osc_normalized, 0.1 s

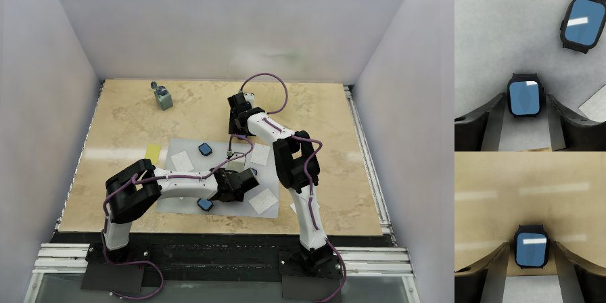R 494 -73 22, 57 -1 -82, -2 -100 0, 56. L 232 -39 25, 57 -7 -82, -13 -99 0, 48. Camera -156 -34 966, 50 1 -86, 6 -100 2

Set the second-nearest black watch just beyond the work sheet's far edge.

[0.002, 0.004, 0.038, 0.002, -0.009, -0.002, -0.31, 0.000, 0.000, 0.000, 0.000, 0.000, 0.000, -0.03]
